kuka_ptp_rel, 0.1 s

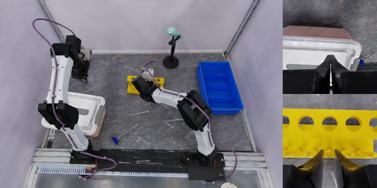R joints 46 118 82 -12 39 34, 410 -5 67, 81 -5 -59, -6 -100 1, 20. L joints 1 105 119 -91 1 5, 335 311 247, 24 -1 -97, -7 -100 0, 0. Camera -154 -13 967, 50 4 -87, 3 -100 -4

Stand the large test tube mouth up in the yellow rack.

R: PTP_REL {A1 0.21, A2 -0.92, A3 0.60, A4 -1.73, A5 0.14, A6 0.22}
R: GRIP(20.2)
